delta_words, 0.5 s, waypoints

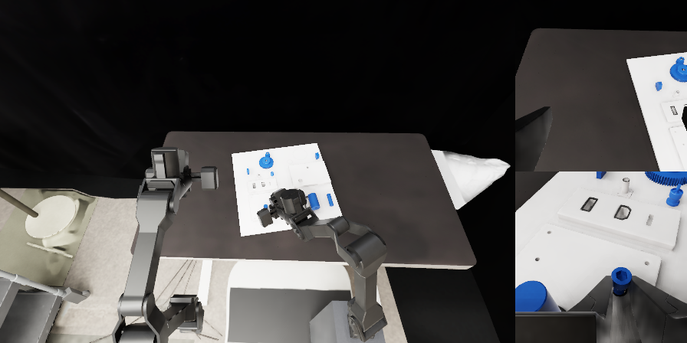R 35 915 500, -41 56 71, 87 0 50, 9. L -215 646 455, 2 62 78, 100 -1 -1, 86. Camera 945, -2 82 57, 100 3 0

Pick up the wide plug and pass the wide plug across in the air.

R right 0 open 16 L right 0 tipaway 0 open 1
